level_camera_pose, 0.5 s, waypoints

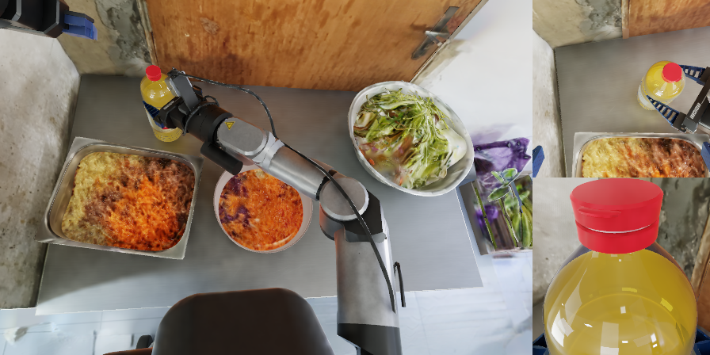R -166 673 477, -75 31 59, 62 1 78, 76. L -255 383 370, 3 82 56, 100 1 -7, 101. Camera 876, 15 92 37, 99 -16 0
R458668369425531559562501578076 L436596342503582556600501493101

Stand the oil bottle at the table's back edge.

R466669373430531564567500574036
